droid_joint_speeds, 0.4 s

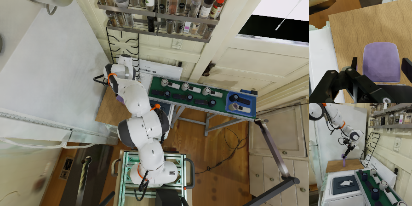R joints 7 27 16 -98 18 100 40, 479 290 171, -52 24 -82, 41 91 0, 72. Camera 132 -7 1152, 31 3 -95, 6 -100 -1

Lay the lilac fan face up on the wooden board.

[0.00, 0.00, 0.00, 0.01, 0.00, -0.02, -0.01, 0.82]
